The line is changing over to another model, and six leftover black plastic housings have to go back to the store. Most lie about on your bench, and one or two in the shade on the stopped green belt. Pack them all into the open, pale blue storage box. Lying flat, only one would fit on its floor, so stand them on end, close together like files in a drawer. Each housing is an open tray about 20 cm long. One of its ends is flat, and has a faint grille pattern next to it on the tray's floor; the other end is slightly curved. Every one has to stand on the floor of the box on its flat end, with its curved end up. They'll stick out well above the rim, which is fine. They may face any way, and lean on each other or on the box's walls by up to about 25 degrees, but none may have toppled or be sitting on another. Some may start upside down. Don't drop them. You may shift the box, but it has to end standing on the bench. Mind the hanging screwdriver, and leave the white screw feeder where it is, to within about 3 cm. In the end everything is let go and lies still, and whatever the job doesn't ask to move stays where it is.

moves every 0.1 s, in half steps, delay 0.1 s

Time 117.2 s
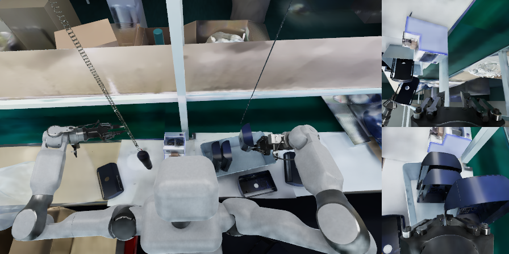C559 R564732352454587519503480598003e587637252 L401719379583539539459498591030e343702262

R473510467465514520498
R480520481470512517498
R483552499484508510498
R485578511
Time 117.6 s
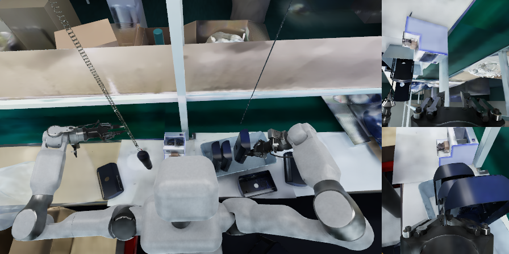C559 R559736348446584507513500599003e588637260 L401719379583539539459498591030e343702262

R483592512
R481594510
R482580506e537534536
R483566504e534534528
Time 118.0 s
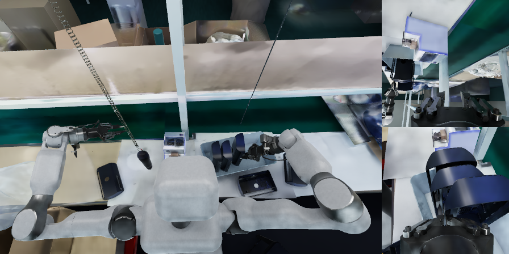C559 R555754350446584507513501599003e594640268 L401719379583539539459498591030e343702262

R486544504
R489532501
R494516501
R497506500
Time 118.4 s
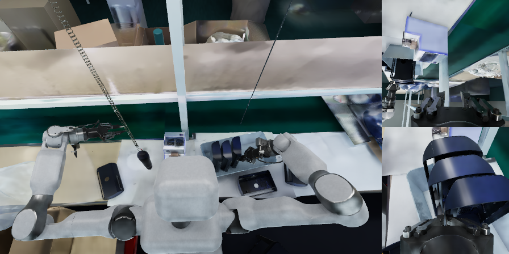C559 R553761350445583506513501599003e597644271 L401719379583539539459498591030e343702262

hold
hold
R500502500500500500517
R500502500500500500517
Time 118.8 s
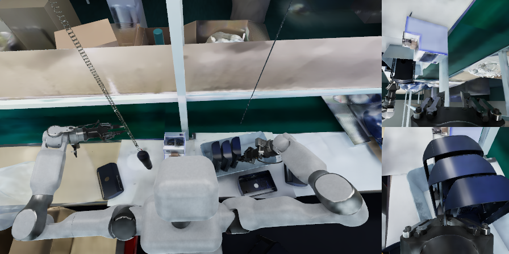C559 R553761350445583506513501599004e598644272 L401719379583539539459498591030e343702262

R500500500500500500514
R500500500500500500505
hold
hold
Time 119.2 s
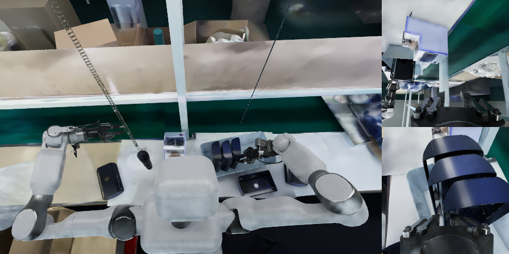C559 R553761350445583506513501599019e598644272 L401719379583539539459498591030e343703261

hold
R513494500 L499510494498490496520
R527486499 L499520489495480491520
R550472500 L501532474492470485514
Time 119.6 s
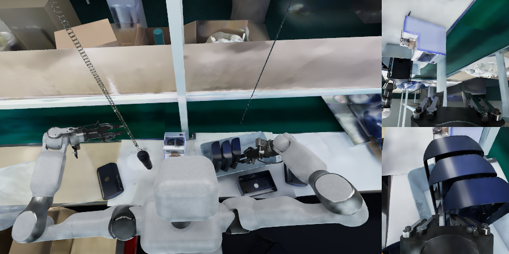C559 R555760350445583506513501599019e597644271 L400721379581537545452501587045e344706255

R564462501 L503542469488466483500
R576470506510494485500 L499552460485458480500
R579482506517486473500 L497558456481450479500
R580496504524478462530 L491562448481448479500
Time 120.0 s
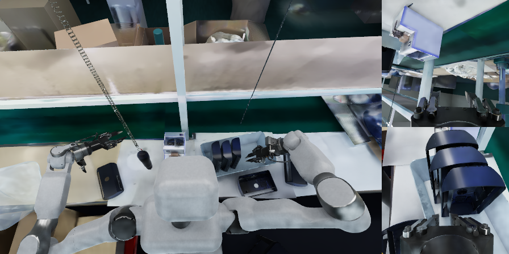C559 R569755350453588508507495600019e595642266 L397731373568533566427517566048e351717235

R586508504526474456531e483488457 L488560446481448482500
R581514500526472456522e487494456 L474558447479448485500e575506385
R581516500526472456506 L468556445476448488500e570476397
R582518498523472457500 L455560444473450495500
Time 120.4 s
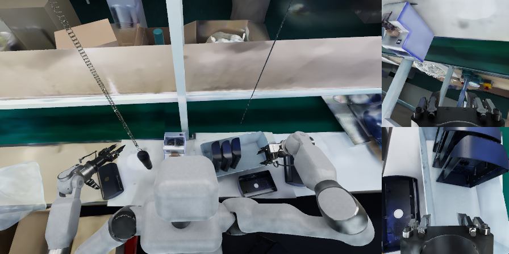C559 R587757352481596519482477596049e592640259 L390742363542537583411534529048e365724213

R582520501522470458500 L452560442471454497500
R585522501520470460500 L446554442473456501500e546446442
R588520500519470459500 L441554443472456503500e533420454
R587522499518470460500 L442562436465462507500
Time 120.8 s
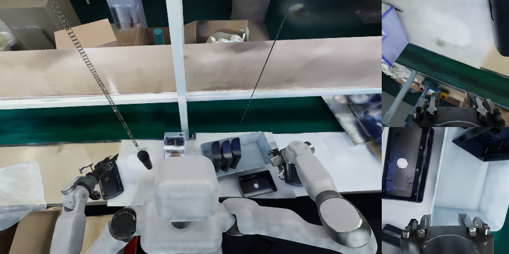C559 R606761353506594533452474584049e591641252 L378754352513554583408537490048e374716201

R587524499515468463500 L441562433464466509500
R586528496511462468500 L450558432464474515500e498412496
R588530495508458468500 L457556433463482516500e489400507
R584532489505458473500 L468556435463490516500
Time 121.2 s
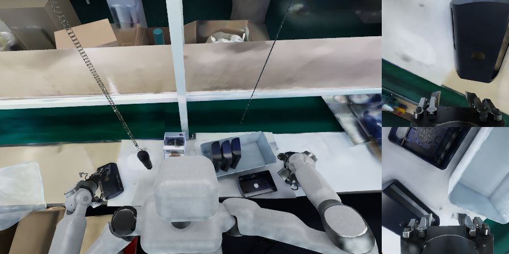C559 R624766353519587545424483563049e594644249 L366766338491574567410523463048e376703198

R574534486499456479500 L474548444467494514500
R564532486497458485500 L483538455473498514500
R555530484495462488500 L488532461477500512500
R547526484493468489500 L494526469481500507500
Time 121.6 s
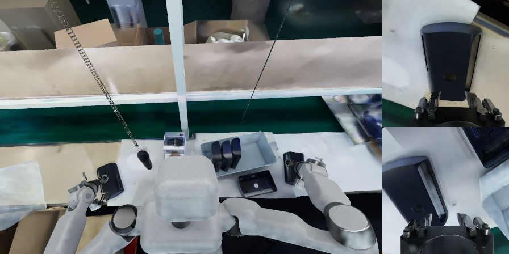C559 R635772351514586550407494535049e597648250 L361774328481584551410505457048e373694201

R540522486495470491500 L495522475484502507500
R530518489497476495500 L499512489492502504500
R526514488495484496500 L503504497
R516506493497492497500 Le498512499
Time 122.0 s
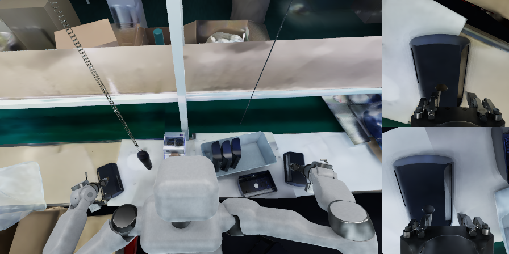C559 R640776349508587549402499518049e600650253 L360776325478587545410500457048e371692203

R508502496 Le498512499
R504502498
R504502498
R503502497
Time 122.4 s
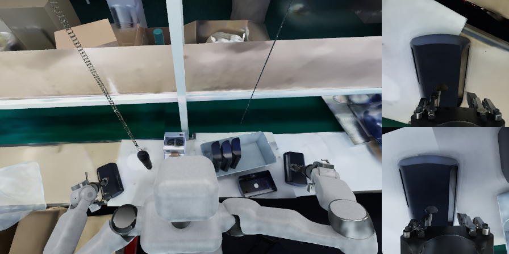C559 R641776348508587549401500517049e601650254 L360776325479587545410500457048e371693203

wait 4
R504500508500502500500
R507502516501504498500
R507508526 L496510505
R505514528500504500500 L494520508
R505522525 L490526512
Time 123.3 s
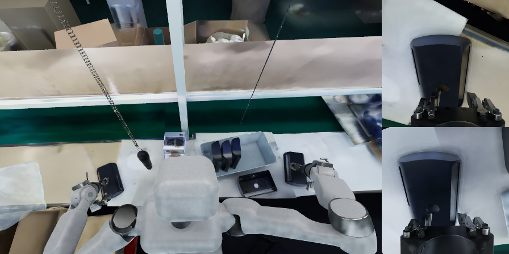C559 R642778352510587549402500519049e602653256 L360778326479587545410500457048e369693204

R505524522 L491528514
R503526518 L491528514
R506522518 L493526512
R504522511 L492520509e487518513
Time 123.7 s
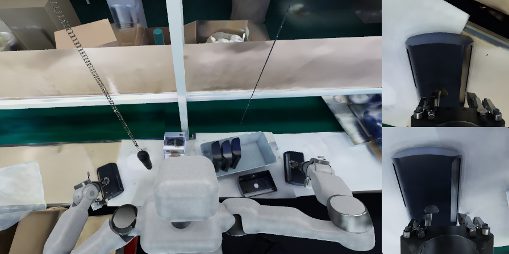C559 R643782357510586550402500520049e605656258 L359783328479587545410500457048e366694207

R500500500500500500500 L500500500
R500500500 L500500500
R504490501
hold
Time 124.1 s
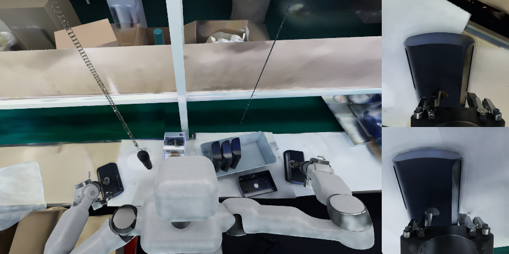C559 R643783356510586549402501520049e606656259 L359784328479587545410500457048e366696208

hold
hold
hold
hold
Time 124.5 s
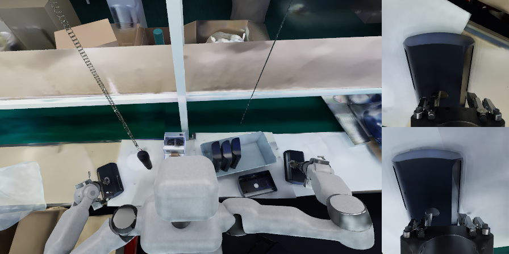C559 R643782356510586549402500520049e605656258 L359784328479587545410500457048e365696208

hold
R498492496
R496484489
R496474483
R494470482499500502500
R493474484
R495480488
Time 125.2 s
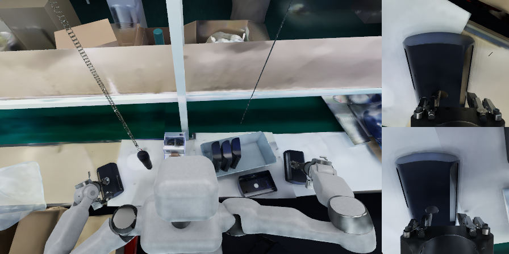C559 R642777353510586549402500520049e603653257 L359784328479587545410500457048e365696208

R496490492
R498496496
hold
hold
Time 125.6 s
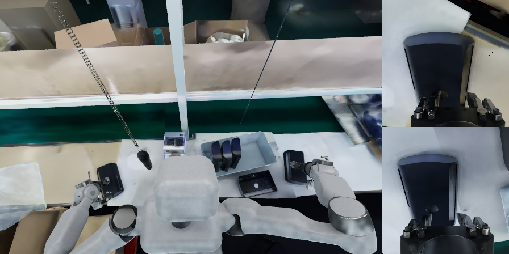C559 R642776352510587549402500520049e601651256 L359784328479587545410500457048e366696207

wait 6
L501490496
L503480490
L504468485
L507462482
L504466485
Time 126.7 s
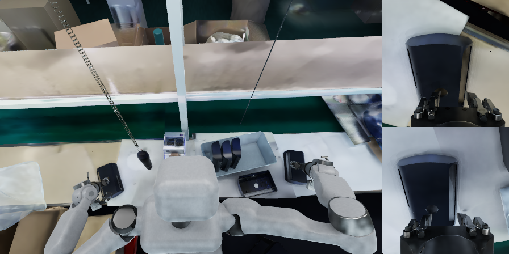C559 R642776352510587549402500520049e601651256 L360779326479587545410501457048e369696205

L503474487500500500500
L502486491
L501494496e504486498
Le502488501
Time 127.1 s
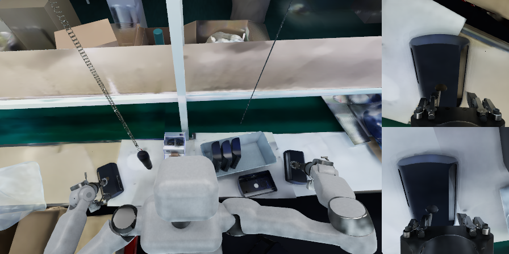C559 R642776352510587549402500520049e601651256 L360776325479587545410501457048e371695202

hold
hold
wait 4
R502512501498498499500 L496510505
R500522503498496496500 L495520509
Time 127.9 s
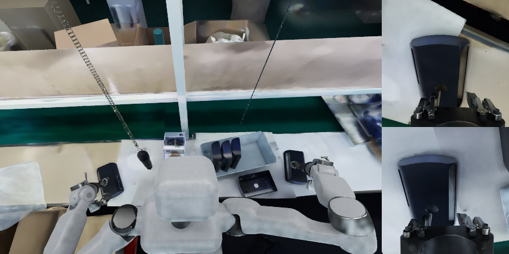C559 R641776352510587549402500519049e602652256 L360776325479587545410500457048e371694203

R502532507 L494528513
R504532511 L493532515
R504530514 L493530515
R507524516 L494528513
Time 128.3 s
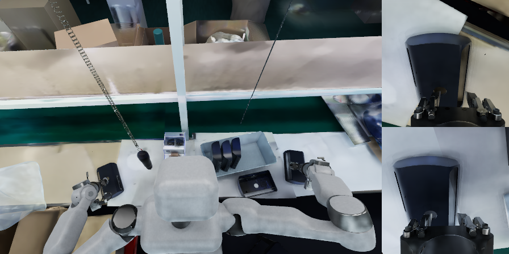C559 R641782354510587548402501518049e604654258 L358782327479587545410500457048e367694206

R506518515 L495522512
R507514511 L497518510
R506508508501498498460 L498508506500500497460
R505504504501498498460 L500502503500500497460e497512500
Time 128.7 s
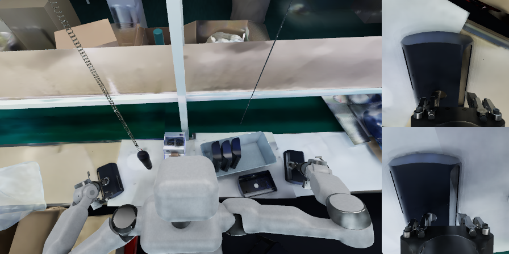C559 R642785356510587549402501518039e606657260 L358785329480587544410501457039e365695209

R503502503498500499462 L497500503500500500462
R501502498498500499478 L499500502502500501477
R502502501500500500477 L499500502500500500477
R502502501500500500477 L499500502500500500477
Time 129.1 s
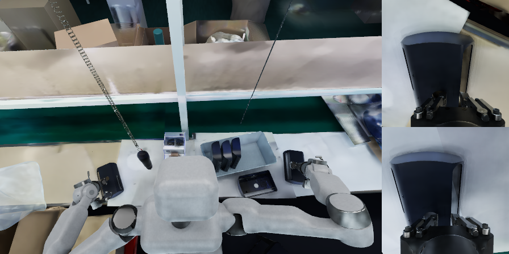C559 R642785356510587549402502517024e606657260 L358785329480587544410501457024e365696209

R500488500 L499488502
R500472500 L499476502
R500448503502504504490 L501454506503498500490
R496434507505506507490 L502440507504496498490
